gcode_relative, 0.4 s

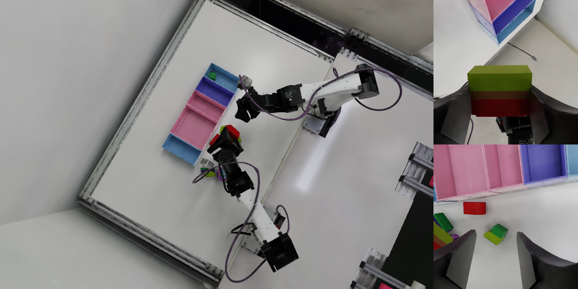R 320 -83 192, 70 17 -69, -16 -91 -38, 52. L 316 27 198, 55 -56 -61, 72 -6 70, 63. Camera 276 203 1336, 6 -10 -99, -88 -48 0

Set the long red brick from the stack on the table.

T1 G91 G1 X-16.4 Y32.3 Z15.4 A-1.5 B-2.3 C9.6 S51.8
T2 G91 G1 X0.0 Y0.0 Z0.0 A0.0 B0.0 C0.0 S52.1
